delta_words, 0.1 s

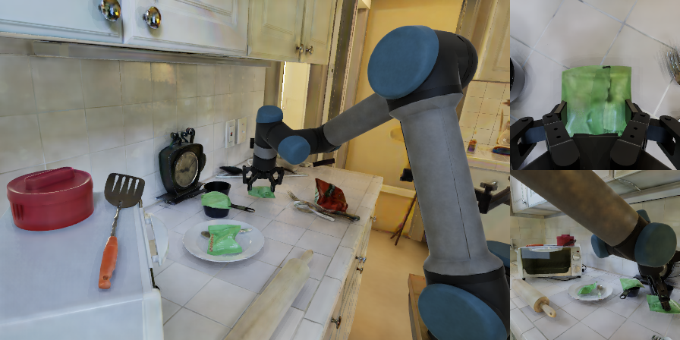R 45 404 1034, -2 94 35, 100 0 6, 62. Camera 461, 2 31 95, 100 -6 0

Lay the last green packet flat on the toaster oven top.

R right 14 up 19 near 7 tipaway 0 close 40
